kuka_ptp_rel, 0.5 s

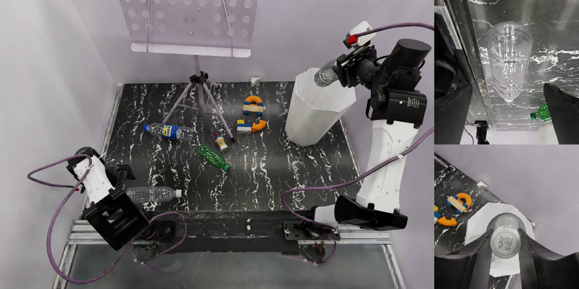R joints -13 79 112 -48 -32 -34, 359 -309 484, 92 33 -22, 40 -81 43, 30. L joints 40 67 48 -73 3 -51, 129 371 101, 0 -6 -100, 100 5 0, 92. Camera -182 25 950, 51 2 -86, 0 -100 -2

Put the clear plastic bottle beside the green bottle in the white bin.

R: PTP_REL {A1 0.74, A2 9.43, A3 -6.49, A4 2.42, A5 0.38, A6 4.88}
R: GRIP(0.0)
L: PTP_REL {A1 -0.82, A2 3.27, A3 -10.99, A4 14.80, A5 0.12, A6 -0.66}
L: GRIP(92.3)
